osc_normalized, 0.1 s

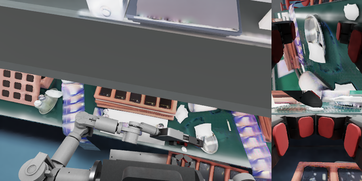R 179 -279 -21, 99 -10 -9, -11 -99 -2, 1. L 235 -316 68, -9 -85 -52, 11 52 -85, 106. Camera 79 54 1171, 41 2 -91, 9 -100 2

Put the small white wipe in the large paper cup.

[-0.002, 0.010, -0.008, 0.000, 0.000, 0.000, 1.00, -0.007, -0.001, 0.004, 0.000, -0.006, -0.005, -0.99]
